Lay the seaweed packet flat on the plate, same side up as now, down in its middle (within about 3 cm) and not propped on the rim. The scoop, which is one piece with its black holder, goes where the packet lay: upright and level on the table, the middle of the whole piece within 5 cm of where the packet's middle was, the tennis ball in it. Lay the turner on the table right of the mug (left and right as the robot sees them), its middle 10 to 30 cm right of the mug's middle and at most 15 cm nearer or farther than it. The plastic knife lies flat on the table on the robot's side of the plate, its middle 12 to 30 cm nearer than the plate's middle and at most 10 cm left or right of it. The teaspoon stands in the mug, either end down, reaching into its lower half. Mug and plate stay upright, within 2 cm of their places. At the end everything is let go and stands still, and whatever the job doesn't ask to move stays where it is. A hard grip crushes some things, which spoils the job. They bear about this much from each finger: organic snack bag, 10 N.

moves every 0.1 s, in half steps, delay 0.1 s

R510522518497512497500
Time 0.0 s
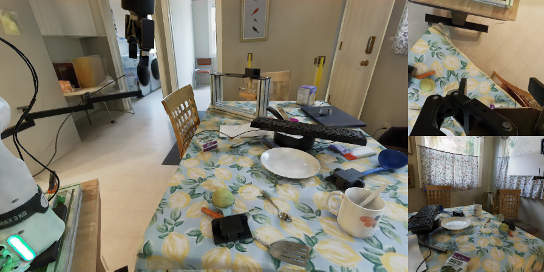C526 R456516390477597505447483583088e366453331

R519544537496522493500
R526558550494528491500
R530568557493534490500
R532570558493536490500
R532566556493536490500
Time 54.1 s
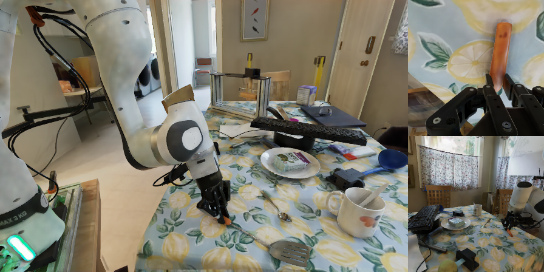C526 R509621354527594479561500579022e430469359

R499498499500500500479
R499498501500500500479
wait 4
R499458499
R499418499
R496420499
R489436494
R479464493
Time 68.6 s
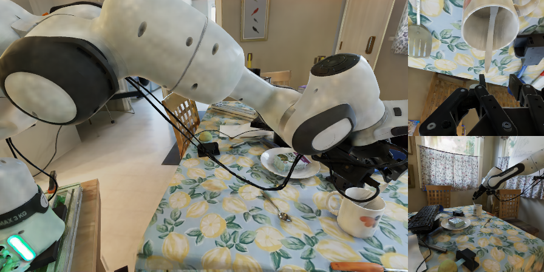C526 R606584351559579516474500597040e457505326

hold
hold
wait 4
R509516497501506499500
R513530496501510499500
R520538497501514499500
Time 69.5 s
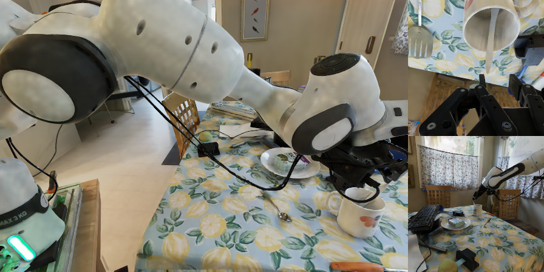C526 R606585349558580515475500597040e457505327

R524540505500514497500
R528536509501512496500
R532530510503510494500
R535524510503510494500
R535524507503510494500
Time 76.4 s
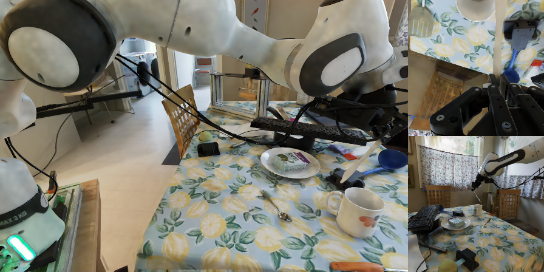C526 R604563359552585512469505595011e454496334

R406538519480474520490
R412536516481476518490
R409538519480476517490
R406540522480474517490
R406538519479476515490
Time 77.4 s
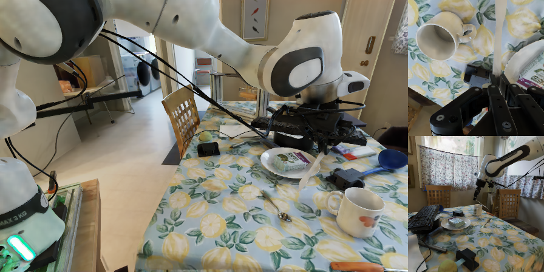C526 R579580373528595511437510577011e450488336

R412538516474474514490
R411538515474474514490
R409538516474474514490
R415534513476474512490
R415536513476474512490
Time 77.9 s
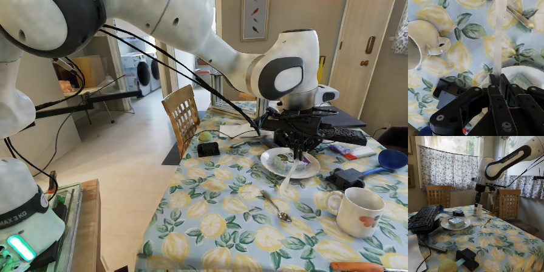C526 R566589380516599505423509564011e449487339

R412538513473472512490
R418536510474474511490
R416536512474474511490
R416536512474472511490
R422534509476474510490
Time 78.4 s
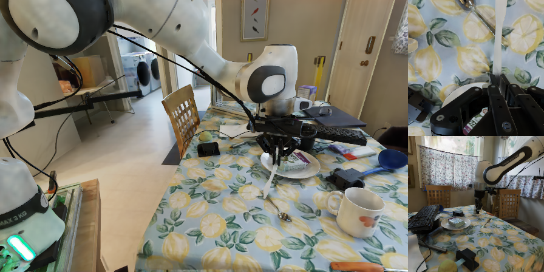C526 R552598387506600497413506548011e449486343

R422536509474472511490
R424538510473470512490
R433534506477474511490
R438542508477472511490
R445546504477470511490
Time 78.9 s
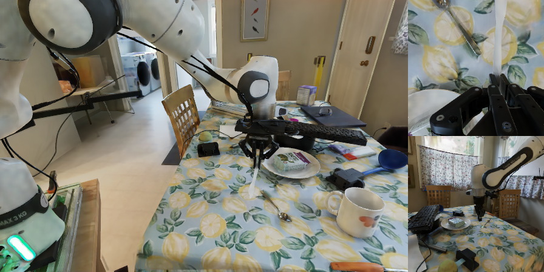C526 R539605394496599487405500531011e449487347

R459542498479476507490
R473544493484484501490
R486544489487492498490
R493542484490496496490
R496538484492498494490
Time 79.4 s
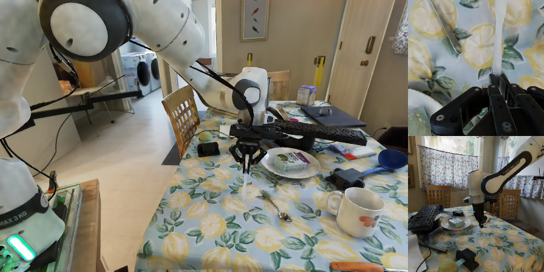C526 R532613396491598481402496521011e450490351

R500532486493498493490
R503528489494500491490
R506524492496500490490
R507524493494500489490
R507524493494500489490
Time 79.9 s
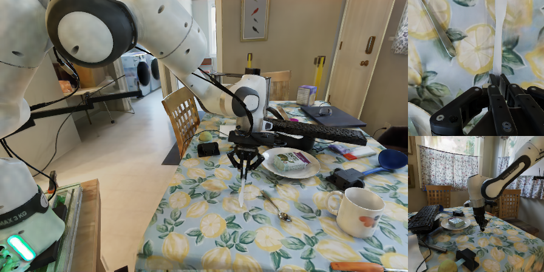C526 R530618396490597480402494521011e452492351

R506524494494500489490
R507518493494502489490
R509512492496502487490
R511508492496502487490
R510506490496502487490
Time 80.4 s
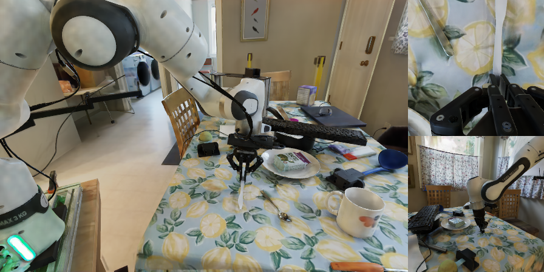C526 R530620396490597480402494520011e452493352

R509506492494502489490
R507506490496502490490
R503506492497502491490
R500502494497502494490
R497498494
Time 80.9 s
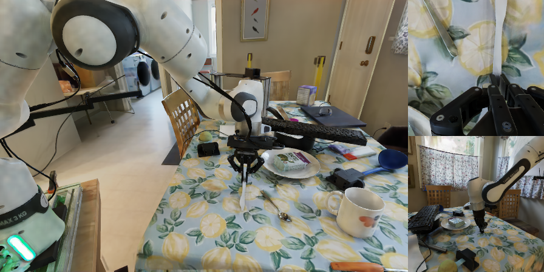C526 R531622396494598479402499521011e452493352

R497494497
R497492497
R499492496
R499492496
R499496499
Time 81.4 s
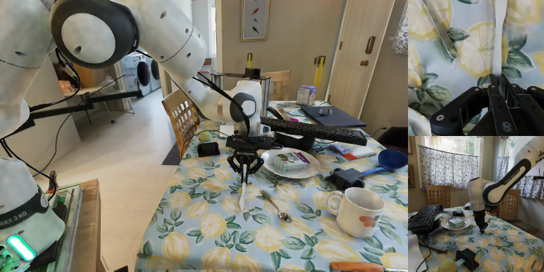C526 R531621395495597478402500521011e452492353

hold
hold
R499502501501500501535
R499500501501500501535
R500500500501500501533
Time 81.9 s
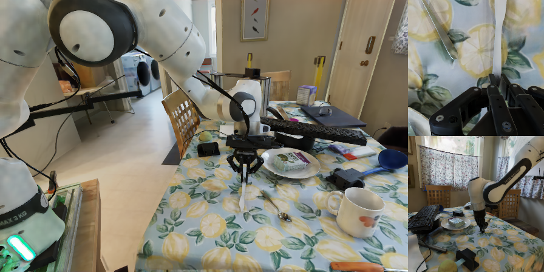C526 R531621395495597478402500521022e451492352

R500500500501500501523
R500500500501500501515
R500500500501500501506
hold
hold
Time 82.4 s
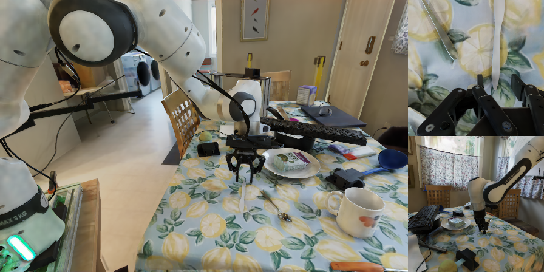C526 R531621395495597478402500521045e451492352

hold
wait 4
R499500504
R499500504
hold
hold
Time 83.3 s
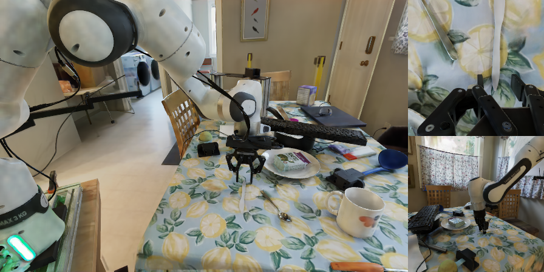C526 R531621395494597478402499521045e451491352

R494480500
R489458497
R502450479499488499500
R513448459497476500500
R529460438496464501500
R538476430496460501500
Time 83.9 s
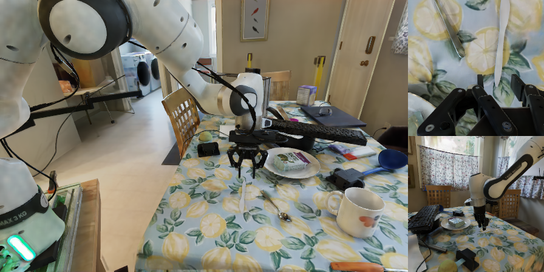C526 R534614392497598479401500512045e450489350

R529490441494468500500
R530496448493466499500
R532498461494466497500
R534498466494466497500
R527500476496476496500
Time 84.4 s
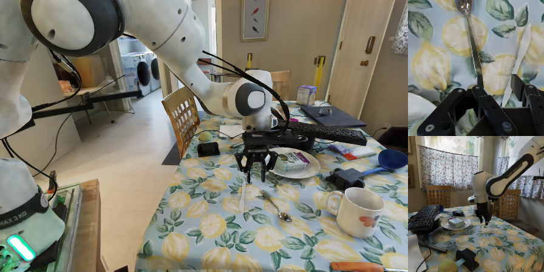C526 R539612383500597478400498491045e449488347

R527504479496480496500
R527506482497484494500
R527510482497486494500
R527512482497488494500
R526514483497488497500
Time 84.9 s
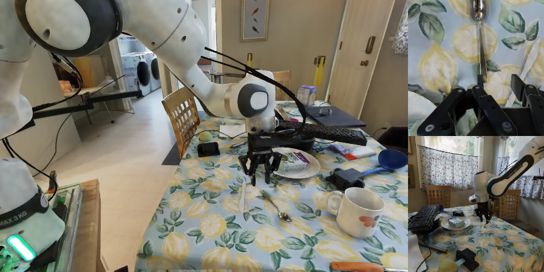C526 R542612379502597477402498482045e450488345

R526518483497488497500
R527520485499490496500
R527518490497492494500
R524518493497494494500
R521516496497496494500
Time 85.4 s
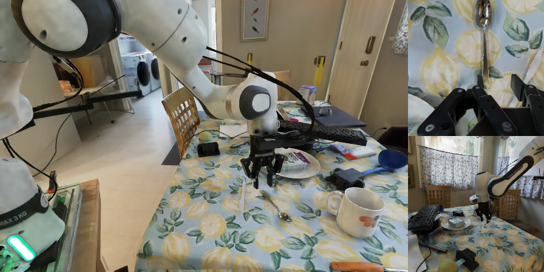C526 R543612377503597477402498478045e450488344

R521514499499496496500
R520512497
R520512497
R517512497
R513510499
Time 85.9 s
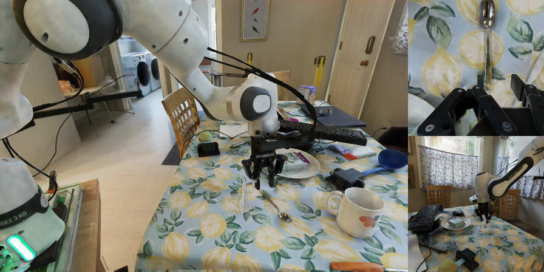C526 R545613377504597477403499477045e451489344

R508506500
R506502500
hold
hold
R497496500
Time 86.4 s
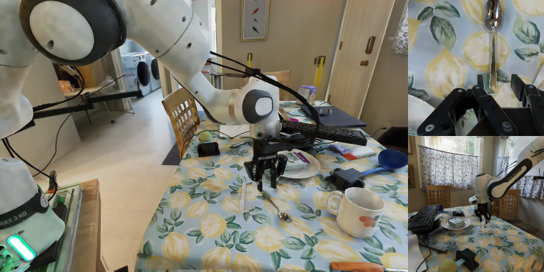C526 R546615377505597477403500476045e452491344

R496498501
R496498501
R496498501
R496498501
R496498501
R496498501
R496510501
R496520501497498500500
R496528501
R496530501500496500500
R500530500
R501528499
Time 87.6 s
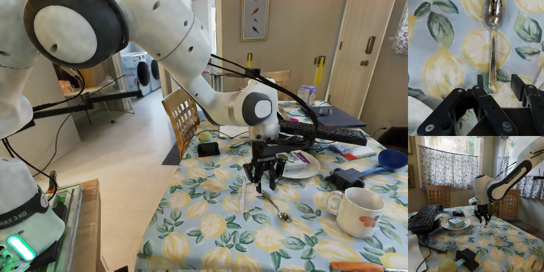C526 R545618377505597477403499475045e452492344

R503526497
R503526497499496499500
R504520499
R504514499
R504510499
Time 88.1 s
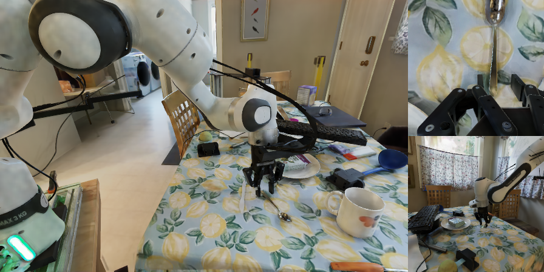C526 R545621377505597477403499474045e453493344

R507506499
R506506497
R506506497
R504506499
R503504500
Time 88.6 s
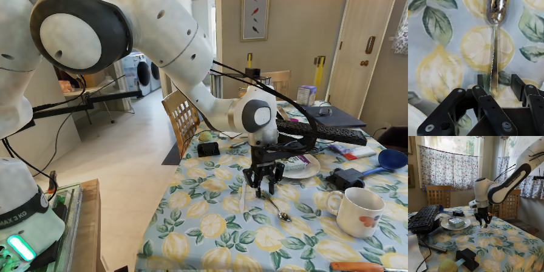C526 R545621377506597477404499474045e453494344

hold
hold
R503500500500500500460
R503500500500500500460
R503500500500500500460
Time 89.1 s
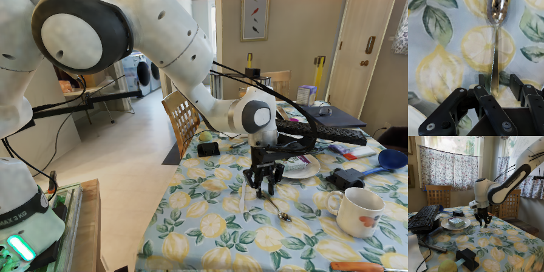C526 R546622377506597476404499473032e453494345

R503500500500500500468
R501500501500500500478
R500500500500500500487
R500500500500500500489
R500500500500500500489
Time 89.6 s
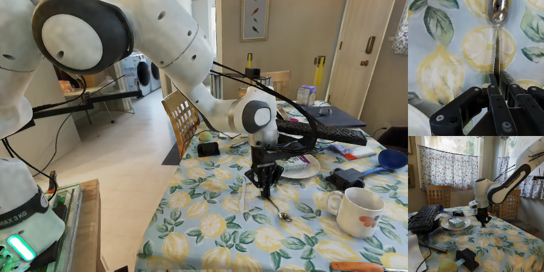C526 R546622377506597477404500473011e453493345

R500500500500500500489
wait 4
R500454500
R500410500
R497412500
R486428497
R476456495501502507490
R469480494501502510490
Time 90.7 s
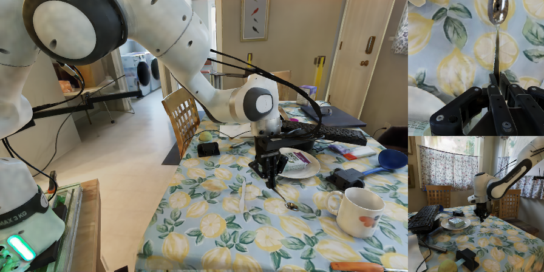C526 R550612378510597476404504473011e451490345

R468490493501502510490
R468490493501500510490
R473488495501500507490
R480488494
R487488496
